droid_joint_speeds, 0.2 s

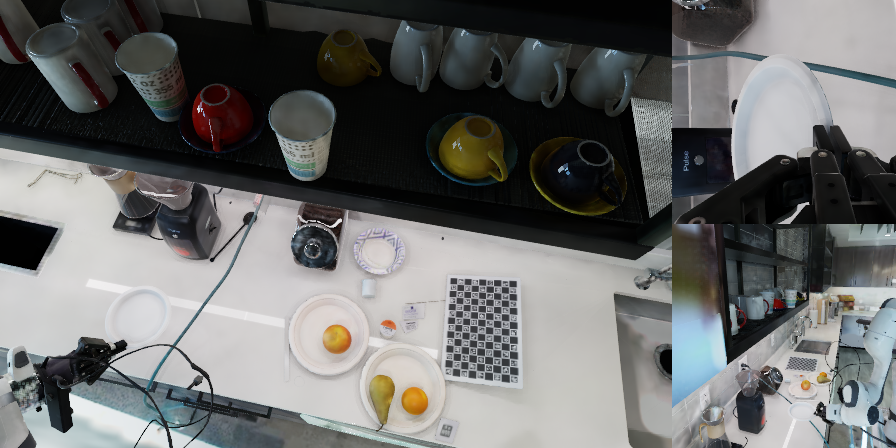R joints 9 2 32 -157 -92 123 49, 406 131 184, 71 -47 -53, -58 5 -82, 6. Camera 321 -417 1199, 46 13 -88, 25 -97 -1

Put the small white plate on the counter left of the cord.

[0.18, 0.53, 0.11, 0.22, 0.02, -0.38, 0.26, 1.00]
